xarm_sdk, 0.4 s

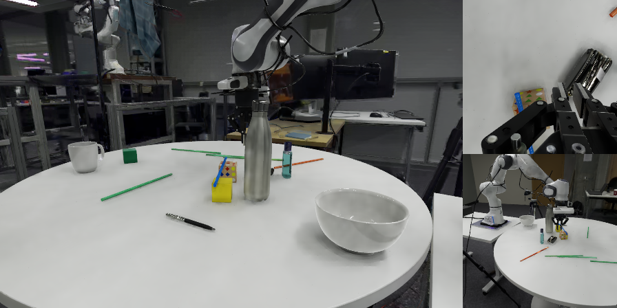R 667 -129 114, 0 -4 -100, -94 -34 1, 14. Camera 196 605 285, 57 -78 -24, -81 -59 0
arm.set_servo_cartesian([667.2, -129.2, 113.8, 179.3, -2.0, -70.0])
arm.set_gripper_position(137)

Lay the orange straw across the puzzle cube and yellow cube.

arm.set_servo_cartesian([640.5, -187.5, 117.6, 180.2, -0.6, -80.0])
arm.set_gripper_position(257)
